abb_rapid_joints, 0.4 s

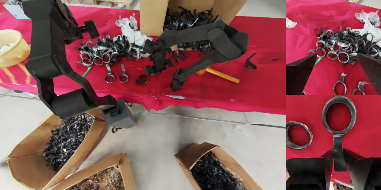R joints 35 68 40 -63 0 34, 129 -139 54, -2 -2 -100, 1 -100 2, 17. L joints 0 71 73 -44 1 1, 354 229 270, 75 -1 -66, -1 -100 0, 86. Camera -187 109 546, 37 -16 -92, -39 -92 0
T_ROB_R: MoveAbsJ [35.3,67.9,39.6,-63.1,0.3,34.5], vmax, fine, tool0;
T_ROB_R: g_MoveTo 16.5;
T_ROB_L: MoveAbsJ [0.4,70.7,73.5,-44.4,0.9,0.7], vmax, fine, tool0;
T_ROB_L: g_MoveTo 86.0;

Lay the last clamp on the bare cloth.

T_ROB_R: MoveAbsJ [35.5,67.9,39.1,-62.5,0.4,34.5], vmax, fine, tool0;
T_ROB_R: g_MoveTo 36.5;
